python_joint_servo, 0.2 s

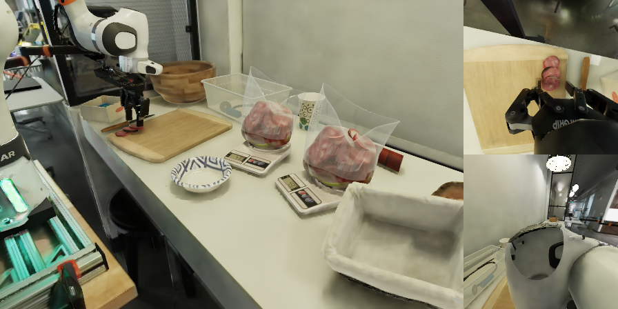R joints 37 23 -5 -134 18 151 11, 398 267 48, -16 6 -99, -7 99 7, 66. Camera 1 -667 416, 59 66 -47, 73 -68 -3
arm.servo_j([0.650, 0.406, -0.089, -2.345, 0.320, 2.638, 0.194])
arm.gripper.move(0.066)

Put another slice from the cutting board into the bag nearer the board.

arm.servo_j([0.679, 0.472, -0.123, -2.269, 0.261, 2.564, 0.249])
